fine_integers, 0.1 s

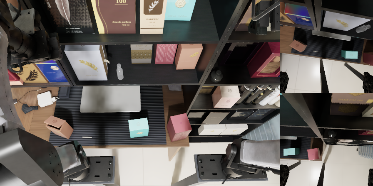R 276 -272 769, 47 0 -88, 0 -100 0, 94. L 262 303 686, 40 -2 -92, 14 -99 9, 90. Camera -88 49 1132, 47 -1 -89, -2 -100 0
27588,-27193,76894,-30444,42,-7674,9400,26236,30318,68559,30113,2437,6273,8962

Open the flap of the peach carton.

27588,-27193,76895,-30444,42,-7674,9400,26604,31299,66285,29297,3598,6955,8867
